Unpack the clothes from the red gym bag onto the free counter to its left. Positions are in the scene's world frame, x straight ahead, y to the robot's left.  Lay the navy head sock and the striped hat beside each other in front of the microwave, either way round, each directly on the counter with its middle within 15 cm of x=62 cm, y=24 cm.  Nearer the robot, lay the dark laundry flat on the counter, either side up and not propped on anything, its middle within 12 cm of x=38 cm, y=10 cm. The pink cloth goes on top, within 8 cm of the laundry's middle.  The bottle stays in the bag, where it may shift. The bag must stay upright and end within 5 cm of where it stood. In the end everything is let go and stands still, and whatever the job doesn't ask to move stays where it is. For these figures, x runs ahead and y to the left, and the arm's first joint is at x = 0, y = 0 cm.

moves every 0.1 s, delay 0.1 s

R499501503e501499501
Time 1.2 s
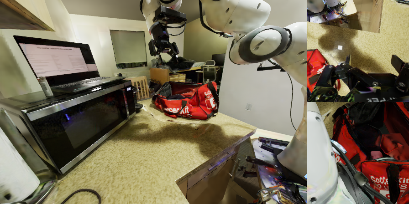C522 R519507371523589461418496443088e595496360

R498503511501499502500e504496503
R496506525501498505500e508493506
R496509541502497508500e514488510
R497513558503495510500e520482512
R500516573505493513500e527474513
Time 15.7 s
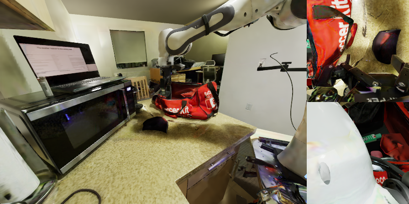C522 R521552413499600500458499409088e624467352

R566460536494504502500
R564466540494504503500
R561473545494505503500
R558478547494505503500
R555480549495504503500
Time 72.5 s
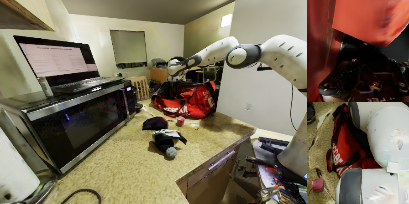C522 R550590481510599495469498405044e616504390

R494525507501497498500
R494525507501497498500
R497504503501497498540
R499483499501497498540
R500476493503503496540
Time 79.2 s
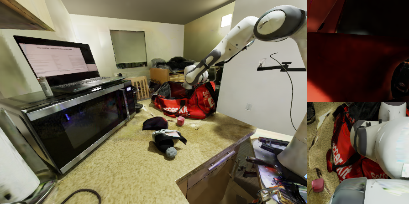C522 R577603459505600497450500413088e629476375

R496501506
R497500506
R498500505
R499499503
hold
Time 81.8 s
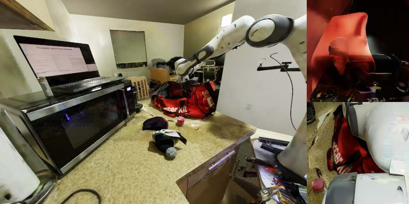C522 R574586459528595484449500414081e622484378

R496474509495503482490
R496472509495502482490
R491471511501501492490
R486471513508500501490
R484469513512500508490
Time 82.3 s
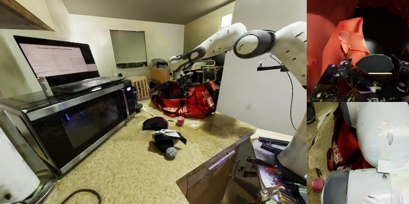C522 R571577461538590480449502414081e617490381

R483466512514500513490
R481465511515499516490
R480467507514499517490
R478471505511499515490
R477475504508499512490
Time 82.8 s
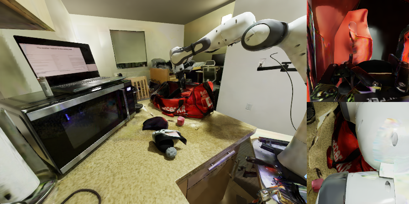C522 R564565468524597496450508414078e620484378

R475479505506499509490
R473481507505499508487
R470482510505498509488
R500500500500500500488
R500500500500500500490
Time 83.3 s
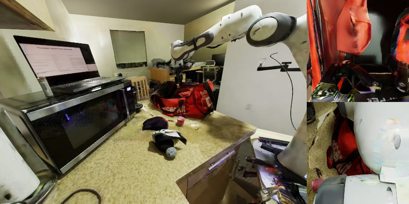C522 R555557472513599504451510413074e621481375

R503503499
R502503499
R493500502501500502490
R483497506502499504490
R475493510503498506490
R467491513504498508490
R464490515505497509490
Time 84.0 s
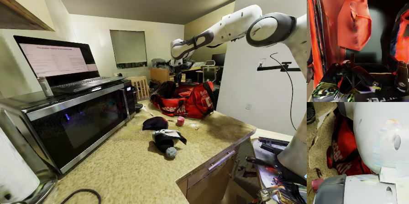C522 R553555473511599506451511413073e621481375

R462491516505496509490
R460493517505496509490
R459495517505496509490
R459499516504495510500
R460501516504495509500
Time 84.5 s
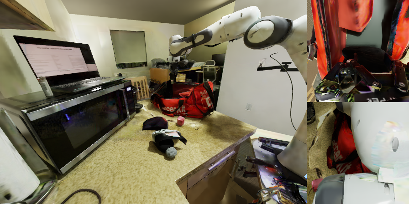C522 R542549478500599514453513413061e620483377

R500500500500500500500
R500500500500500500500
R503500498
R502500497
R502500497
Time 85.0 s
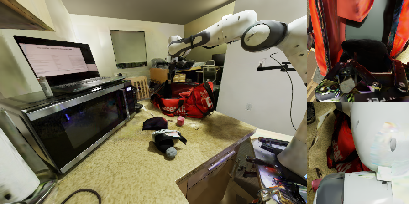C522 R538549480496599516453513412061e618486378

R492499500500498502500
R482498502501497504500
R475497505502496506500
R472499507503495507500
R474501508503495507500
R481504506501496505500
R483504505501497504500
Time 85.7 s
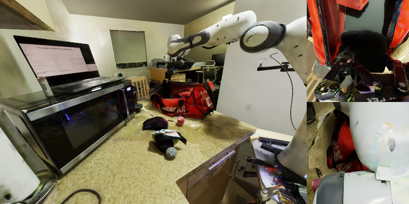C522 R531546482489597520455513412061e618487378

R485504504501497504500
R484504504501497504500
R485504504501497504500
R485504504501497504500
R485504504501497504500
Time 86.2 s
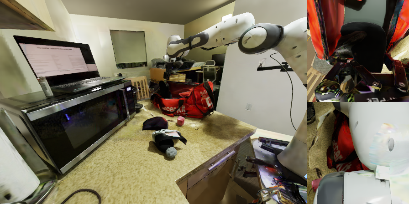C522 R527546484485596522456513411061e617488379

R487504503500497504500
R490504501499497503500
R493504501499497502500
R495504500
R495505500
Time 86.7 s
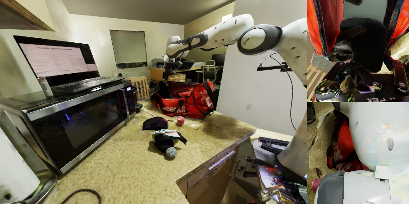C522 R525546485482596523456513411061e616489380

R495505500
R496504500
R497503501
R499501501
R499500500
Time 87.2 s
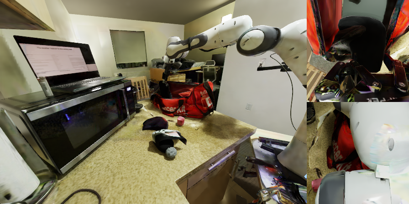C522 R524547485480596522458512410061e616490380

hold
hold
hold
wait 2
R496495503503491498528
R490490506506481496528
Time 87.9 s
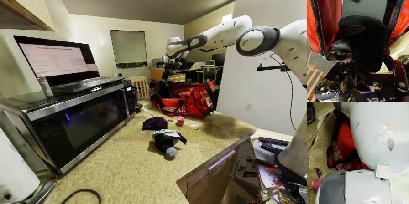C522 R523547485480595522459512410062e616490381

R487490509512465493524
R486494511516454490514
R488498512519447488505
R488501514521444487500
R490503513521441488500
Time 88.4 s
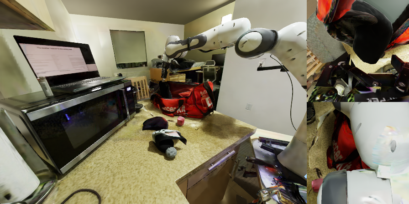C522 R517544487474593526516531406088e616492382

R492504511520440488500
R494506509519441488500
R496508507518442488500
R499515503511459490500
R502521501505477492500
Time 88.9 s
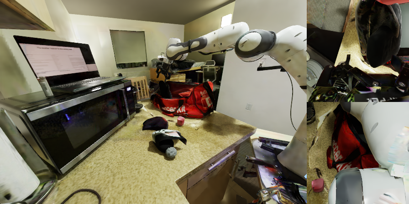C522 R515546490466591524576541450088e618495386

R505526499500490493500
R506528496497495493500
R516519491496497493500
R525508487495498494500
R533499483495499494500
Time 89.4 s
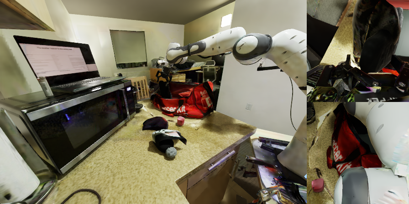C522 R517554489469593519582537457088e618497388

R539496478494499494500
R543496472495500495500
R545498468496500496500
R547502467498500497500
R548506467500500498500
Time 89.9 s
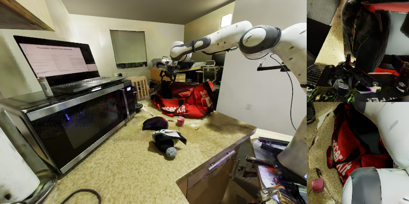C522 R528553486470594515583533455088e626489385

R549509466501500499500
R550510465501500500500
R540508470
R530506475
R519503480
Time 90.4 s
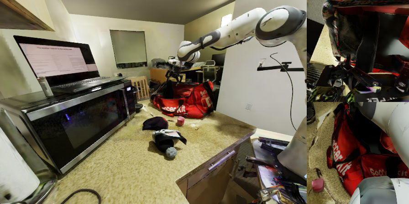C522 R539554482468594515583535456088e634478379

R512502484
R509501487
R509501489
R508501491
R507502492
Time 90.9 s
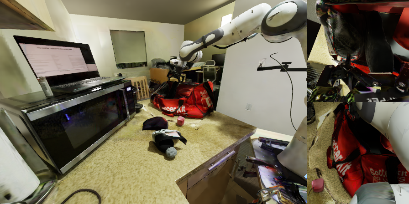C522 R541555479469594516583535456088e635475376

R504502495
R502502498
hold
R499501502
R498501502
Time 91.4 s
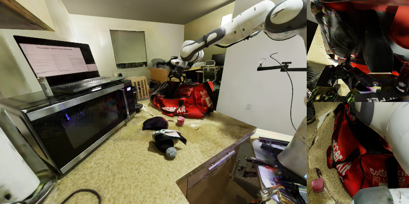C522 R543555476470594516583534456088e636473374

R498500502
R498500502
R498500502
R498500502
R498500502
R498500502
R498500502
R498500502
R498500502
R498500502
R498500502
R498501502
R499501501500500500460
R499501500500500499460
R499501500500500499460
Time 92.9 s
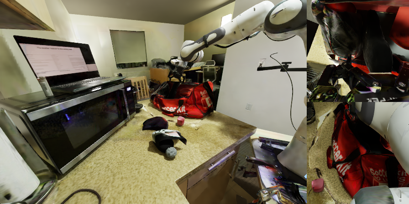C522 R543555477470594516583534456080e636474375

R500500500500500499460
R501500500500500499460
R502500500500500499460
R502500500500500499460
R502499500500500499461
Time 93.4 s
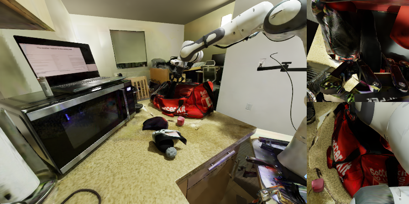C522 R542555477470594516583534456039e636474375

R502499500500500499462
R502499500500500499462
R502499500
R502499500
hold
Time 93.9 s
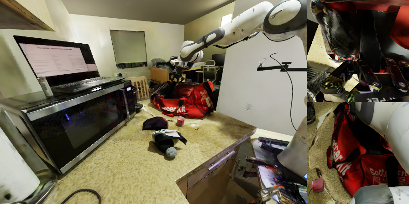C522 R542555477470594516583534456038e636474375

hold
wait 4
R502485499501503501490
R503470499502507502490
R505457498502510503490
R506448495502512504490
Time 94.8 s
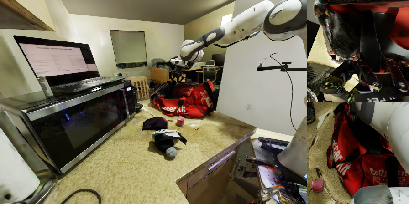C522 R542552478470594517582535455038e636473374

R506446489502513504490
R505447483502513504490
R502453474501513505490
R501459467501512505490
R499468457502517504490
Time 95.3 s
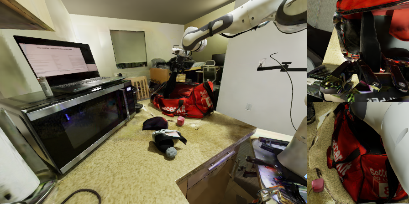C522 R543531475469591526573541445038e638467365

R498475449503522504490
R495482439505525504490
R493487432507525504490
R492491424507525504490
R492493419507525504490
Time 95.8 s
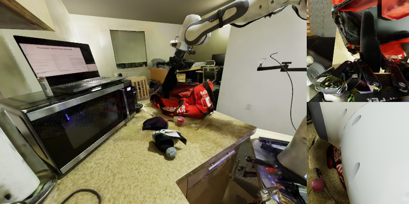C522 R537523455474590537555545430038e641461350

R491493417508525505490
R490493417508525505490
R491493417508525505490
R492494418507525504490
R497495419507527504490
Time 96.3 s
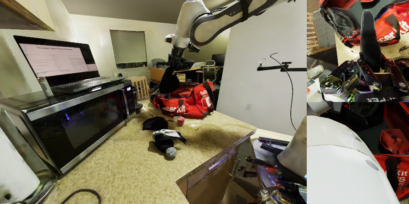C522 R530521427483586548533551421038e644458334

R501497420508528504490
R512502422509523503490
R521506424511518503490
R536512430512513502490
R549516435513510501490
